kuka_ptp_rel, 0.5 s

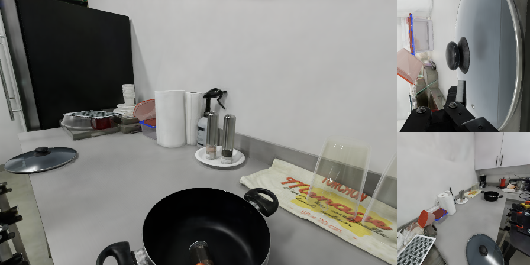R joints 81 51 15 -120 -80 95 80, 168 425 47, 93 -16 -32, -32 2 -95, 70. Camera 255 -595 391, 67 68 -30, 71 -70 3

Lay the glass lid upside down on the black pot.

PTP_REL {A1 1.84, A2 4.61, A3 -0.85, A4 4.09, A5 0.12, A6 -2.60, A7 0.67}
